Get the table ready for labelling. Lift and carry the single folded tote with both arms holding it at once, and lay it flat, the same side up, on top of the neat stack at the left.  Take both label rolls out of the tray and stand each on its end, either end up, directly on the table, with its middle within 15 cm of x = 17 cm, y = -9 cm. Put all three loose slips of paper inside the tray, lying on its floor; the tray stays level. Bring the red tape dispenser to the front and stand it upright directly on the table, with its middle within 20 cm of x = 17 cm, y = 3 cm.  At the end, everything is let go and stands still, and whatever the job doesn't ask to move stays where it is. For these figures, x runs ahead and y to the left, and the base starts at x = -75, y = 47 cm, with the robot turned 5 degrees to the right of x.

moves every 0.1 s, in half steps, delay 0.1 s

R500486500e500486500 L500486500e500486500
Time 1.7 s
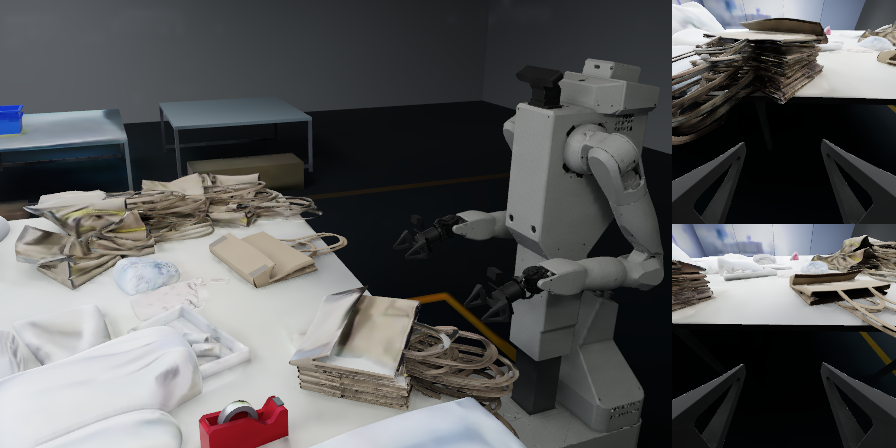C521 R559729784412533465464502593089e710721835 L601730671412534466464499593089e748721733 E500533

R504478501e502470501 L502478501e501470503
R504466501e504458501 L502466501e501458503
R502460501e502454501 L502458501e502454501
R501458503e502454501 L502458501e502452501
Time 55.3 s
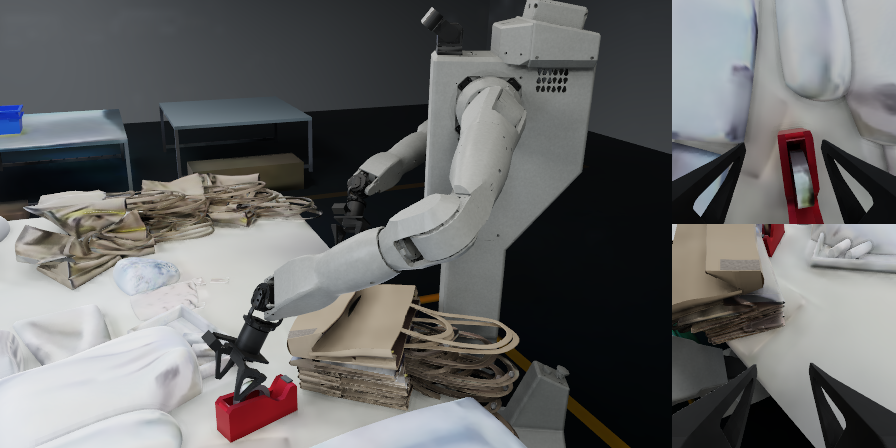C521 R507696716479574437410510541061e599626817 L442713550457586475447498585089e552613525 E500552

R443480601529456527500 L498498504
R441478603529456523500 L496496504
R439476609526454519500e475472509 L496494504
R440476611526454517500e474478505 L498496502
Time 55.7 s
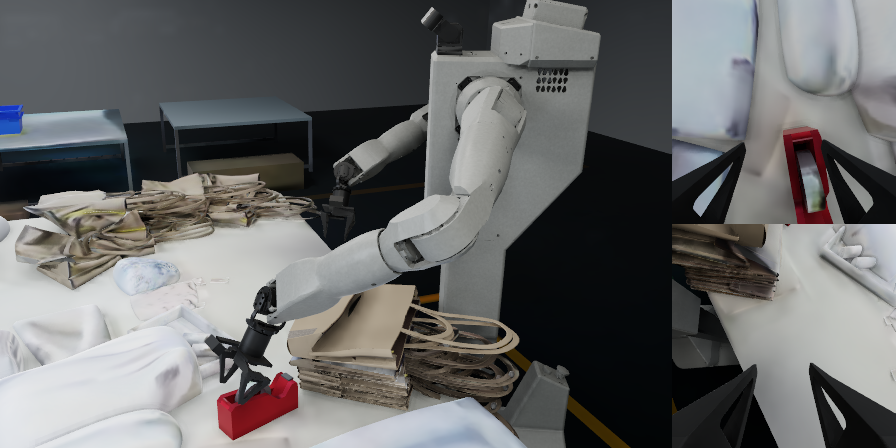C521 R498693735488583446401491508061e593619821 L443714550457587475447499585089e552614525 E500552

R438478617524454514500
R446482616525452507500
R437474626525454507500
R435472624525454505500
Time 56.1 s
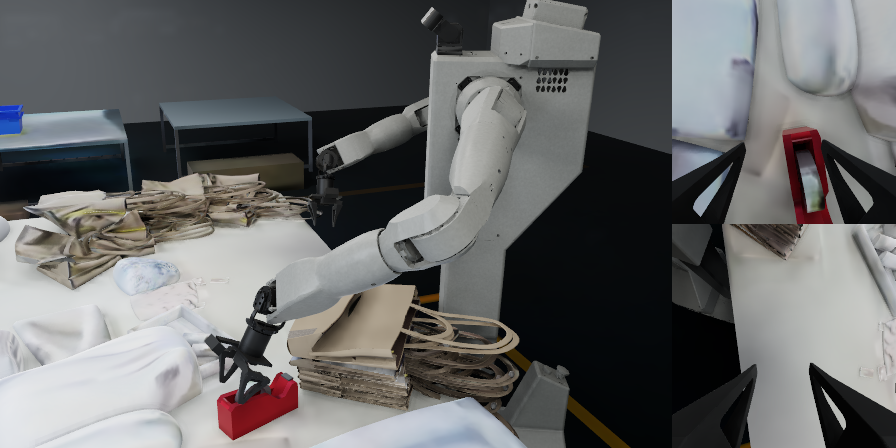C521 R491692757499591458404487476061e588616821 L443714550457587475447499585090e552614525 E500552

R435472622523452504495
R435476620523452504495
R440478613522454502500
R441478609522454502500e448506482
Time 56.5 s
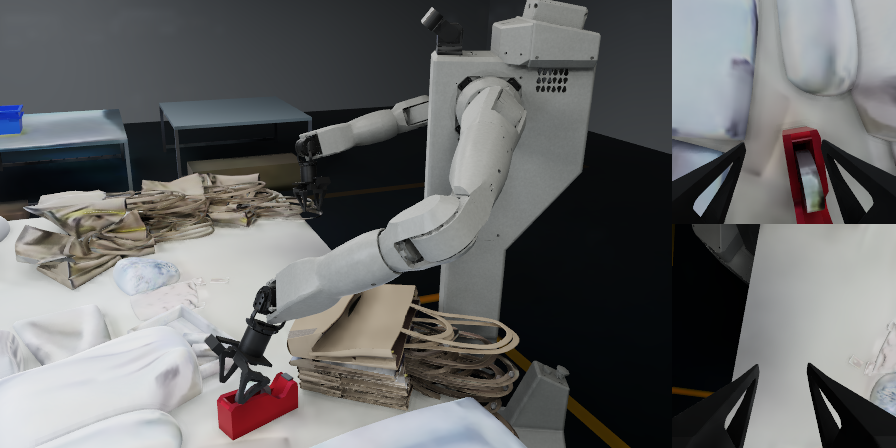C521 R479687786510597478421495439056e578616819 L443714550457587475447499585090e552614525 E500552

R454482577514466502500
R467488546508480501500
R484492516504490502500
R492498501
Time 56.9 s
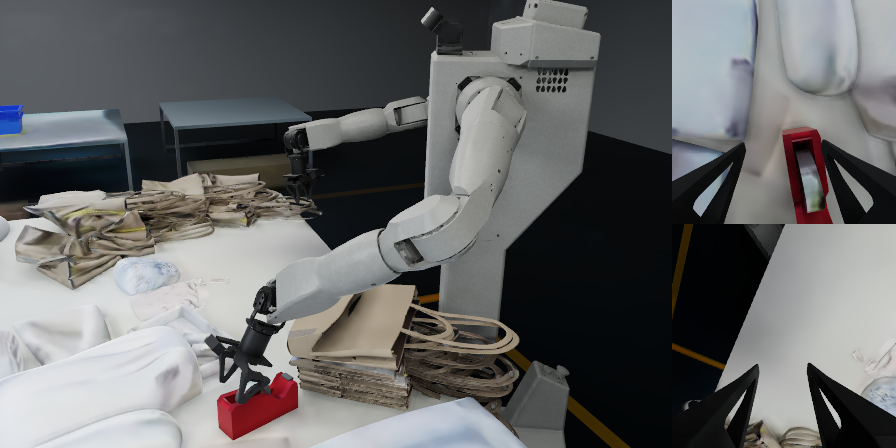C521 R473685799512599489432500427056e573616818 L443714550457587475447499585090e552614525 E500552

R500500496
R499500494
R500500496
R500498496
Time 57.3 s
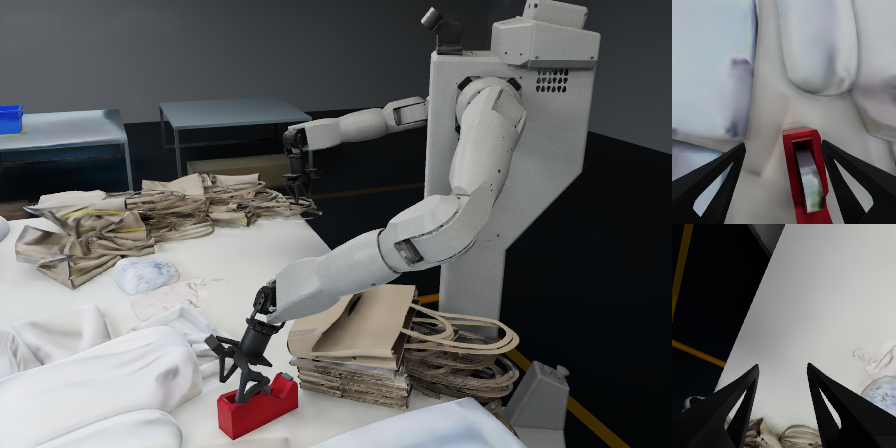C521 R473685799512599489432500427056e572617817 L443714550457587475447499585090e552614525 E500552

hold
R500498498
R500498498
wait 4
L505496510502496496500
L508496521505492493500
R498496500 L518498550511486487500
L524498572514482482500
